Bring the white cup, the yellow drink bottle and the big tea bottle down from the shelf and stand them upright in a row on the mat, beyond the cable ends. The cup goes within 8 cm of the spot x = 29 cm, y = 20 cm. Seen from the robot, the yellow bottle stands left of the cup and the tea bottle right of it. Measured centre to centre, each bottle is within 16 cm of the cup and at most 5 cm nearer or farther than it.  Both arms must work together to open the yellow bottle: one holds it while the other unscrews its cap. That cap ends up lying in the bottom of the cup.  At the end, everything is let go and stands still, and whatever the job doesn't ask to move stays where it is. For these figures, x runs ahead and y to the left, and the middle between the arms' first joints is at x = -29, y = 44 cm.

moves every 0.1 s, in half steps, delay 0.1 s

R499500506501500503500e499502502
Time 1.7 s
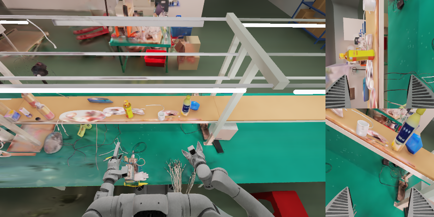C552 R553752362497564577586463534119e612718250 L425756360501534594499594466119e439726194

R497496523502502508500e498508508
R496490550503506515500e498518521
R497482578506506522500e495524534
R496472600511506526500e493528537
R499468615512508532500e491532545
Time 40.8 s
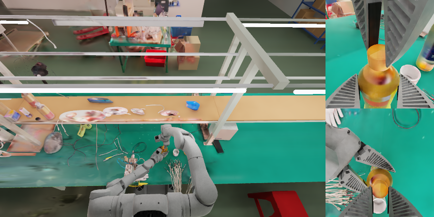C552 R509844400501600501482499598031e543702345 L509862403546557568583499444078e424756302

R496494498499442502500
R496492498499456502500
R496492498498460499500e517510498
R496492498498460499500e517514498
R500496496497464501500
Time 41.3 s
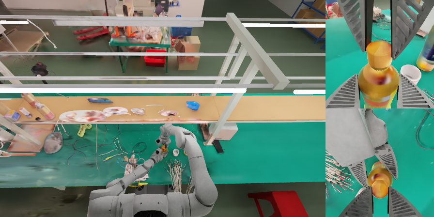C552 R508842401500600502438499579031e545701346 L509862403546557568583500444078e424756302

R500494496497460501500
R500490496499460502500
R498488495500460500500
R498472495498476499500e512484502
R498458495498492499500e518472505
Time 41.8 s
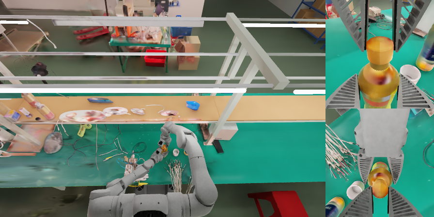C552 R508840400499600502416499554031e547700346 L509862403546557568583499444078e424756302

R522458498
R545458509
R533472511
R516486509
R509496505
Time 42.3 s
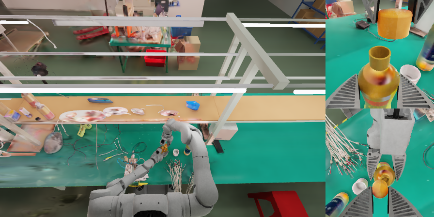C552 R512833399499600500415499552031e552693347 L509863403546557568583499444078e424756302

R507498504
R507498504
R507498504
R507498504
R505498503
R504498502
hold
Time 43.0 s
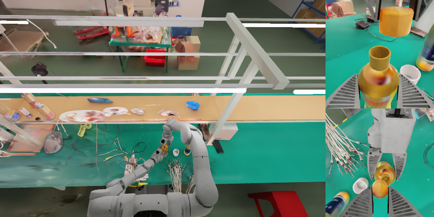C552 R512832399499600501415499552031e552693347 L509862403546557568583499444078e424756302

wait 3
R505504503e501504498
R518514510504496497500e505510498
R532530513507490495500e508516498
R543544517510488494500e514524496
R556554519513484493500e517530493
R564562521515480492500e521534491
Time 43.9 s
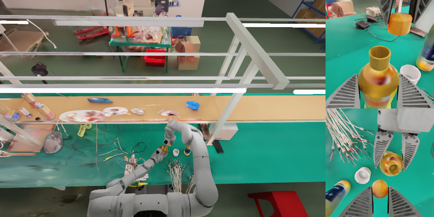C552 R521837405504600509411500545031e554696346 L509862403546557568583499444078e424756302

R565566519515474492500e522538489
R559568514513470493500e523542487
R552570505512468495500e524544486
R543570500512464495500e526544482
R532568488510462499500e526542482
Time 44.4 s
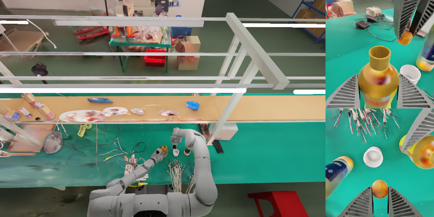C552 R537852412506597525402501518031e560704343 L509862403546557568583499444078e424756302

R516568475506462501500e526540482
R510564465504464502500e524538481
R500558457501466503500e521534482
R498552453498468504500e518530483
R496544452498474504500e515524485
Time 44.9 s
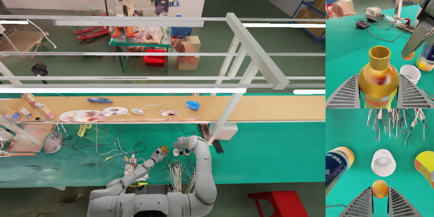C552 R541866408496595532401501483031e566713339 L509862403546557568583499444078e424756302

R497534460498482504500e511518488
R493522471496490503500e507514492
R498514483e502508496
R497508489
R495506488
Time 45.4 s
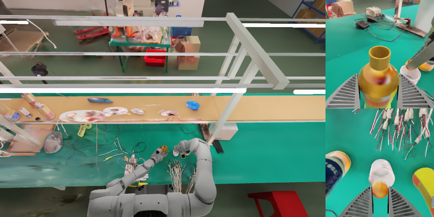C552 R541871403491595530404500472031e568716337 L509862403546557568583499444078e424756302

R494506490
R494506490
R494506490
R496504491
R498502495
R497502496
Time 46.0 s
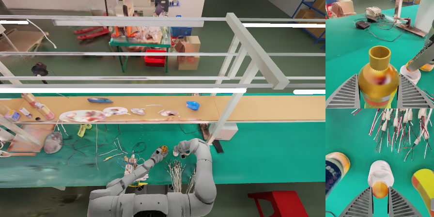C552 R540871402491595530404499472031e568716337 L509862403546557568583499444078e424756302

hold
hold
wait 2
R499510497
R498520495
R496524495 L500504500
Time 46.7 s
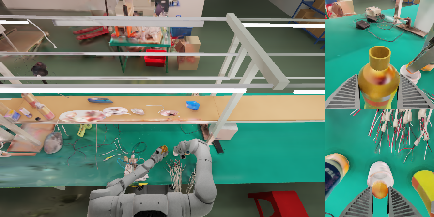C552 R540873401491595530404499472031e567717337 L509862403546557568583499444078e424756302

R496524498e502538480 L500510500
R496522503e502538479 L500508500
R517522502 L503506499
R500500500500500500500 L500500500
R500500500 L500500500
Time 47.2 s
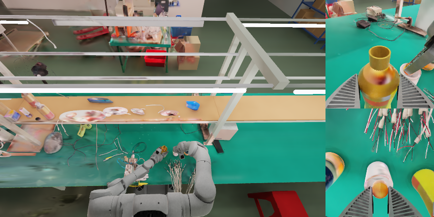C552 R538877401490595529404498472031e566723334 L509864404546557568583499445078e425755303

R502494517
R507498513
hold
hold
hold
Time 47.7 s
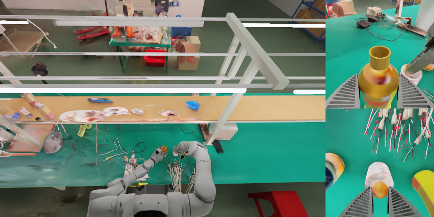C552 R539876402489595529404498472031e566724334 L509864404546557568583499444078e425755303

hold
R501498498
R502498496
R506498501
R508496507
R507496504
R508496502
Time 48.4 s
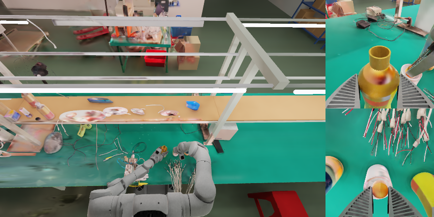C552 R538877400489595529404497472031e567723334 L509864404546557568583499444078e425755303

R510494503e516500495
R509494505e515502492
R510502499
R507508492
R504506497
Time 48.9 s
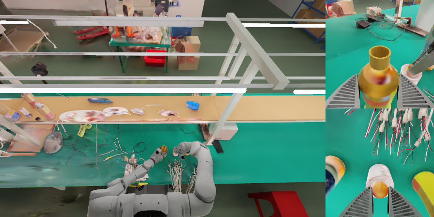C552 R540876401489595529404498472031e568724333 L509864404546557568583499444078e425755303

R502506501
hold
R496504498
R496504500
R496506500
